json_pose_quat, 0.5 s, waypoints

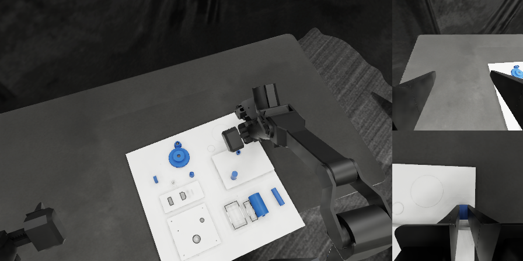R 452 -293 33, 43 4 -90, 8 -100 0, 9. L 353 248 281, 75 -1 -66, -2 -100 0, 86. Camera 169 -34 789, 40 -14 -90, -36 -93 -1
{"right": {"position": [0.452, -0.293, 0.033], "rotation": [0.011, -0.974, -0.041, -0.221], "gripper": 0.009}, "left": {"position": [0.353, 0.248, 0.281], "rotation": [0.003, 0.911, -0.009, 0.413], "gripper": 0.086}}

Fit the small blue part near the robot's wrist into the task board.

{"right": {"position": [0.426, -0.239, 0.056], "rotation": [0.001, -0.977, -0.036, -0.209], "gripper": 0.000}}
